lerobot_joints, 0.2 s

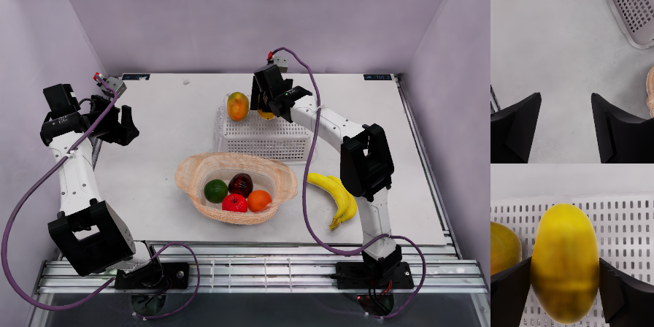R joints 34 122 106 -25 23 28, 504 -25 154, 80 6 -60, -1 -99 -12, 68. L joints 26 78 74 -46 39 35, 340 369 239, 73 -34 -59, -42 -91 1, 59. Camera -204 30 933, 52 2 -85, 0 -100 -2
{"right_j1.pos": 34.0, "right_j2.pos": 122.3, "right_j3.pos": 106.5, "right_j4.pos": -24.7, "right_j5.pos": 23.1, "right_j6.pos": 27.7, "right_grip.pos": 80, "left_j1.pos": 25.7, "left_j2.pos": 77.5, "left_j3.pos": 74.4, "left_j4.pos": -45.6, "left_j5.pos": 38.6, "left_j6.pos": 34.8, "left_grip.pos": 70}

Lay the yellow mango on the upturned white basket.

{"right_j1.pos": 34.2, "right_j2.pos": 122.6, "right_j3.pos": 106.7, "right_j4.pos": -24.8, "right_j5.pos": 23.7, "right_j6.pos": 27.8, "right_grip.pos": 48, "left_j1.pos": 25.7, "left_j2.pos": 77.5, "left_j3.pos": 74.4, "left_j4.pos": -45.6, "left_j5.pos": 38.6, "left_j6.pos": 34.8, "left_grip.pos": 70}
